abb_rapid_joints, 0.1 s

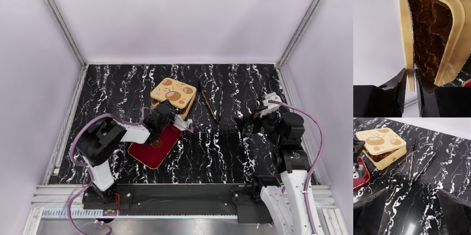R joints -1 32 36 -20 -25 -6, 247 -238 249, 88 41 -24, 42 -91 0, 86. L joints -41 102 41 36 -15 83, 398 70 104, 84 -38 -39, -35 15 -92, 14. Camera -186 22 938, 52 0 -86, 1 -100 0
T_ROB_R: MoveAbsJ [-0.8,31.9,36.5,-20.0,-24.6,-6.0], vmax, fine, tool0;
T_ROB_R: g_MoveTo 86.3;
T_ROB_L: MoveAbsJ [-40.7,101.9,41.4,36.4,-15.1,82.8], vmax, fine, tool0;
T_ROB_L: g_MoveTo 14.1;

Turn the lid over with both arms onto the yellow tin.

T_ROB_R: g_MoveTo 86.7;
T_ROB_L: MoveAbsJ [-40.7,103.2,40.2,34.4,-14.5,81.8], vmax, fine, tool0;
T_ROB_L: g_MoveTo 9.5;
